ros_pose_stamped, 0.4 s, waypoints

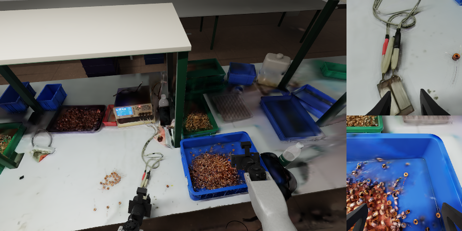R 597 -299 155, 78 -8 -62, 1 -99 14, 89. L 418 203 72, 80 -10 -59, -16 -99 -6, 33. Base. Camera 158 61 976, 66 0 -75, 0 -100 0
right_pose: {position: {x: 0.5966, y: -0.2986, z: 0.1551}, orientation: {x: 0.900, y: 0.034, z: 0.430, w: 0.064}}
right_gripper: {position: 0.0891}
left_pose: {position: {x: 0.4181, y: 0.2034, z: 0.0720}, orientation: {x: 0.889, y: -0.086, z: 0.451, w: 0.011}}
left_gripper: {position: 0.0329}
base: {forward: 0.0000, left: 0.0000, turn_left: 0.000}

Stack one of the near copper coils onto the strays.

right_pose: {position: {x: 0.5967, y: -0.2987, z: 0.1550}, orientation: {x: 0.900, y: 0.034, z: 0.431, w: 0.064}}
left_pose: {position: {x: 0.3617, y: 0.3400, z: 0.0482}, orientation: {x: 0.915, y: 0.009, z: 0.399, w: -0.051}}
left_gripper: {position: 0.0339}
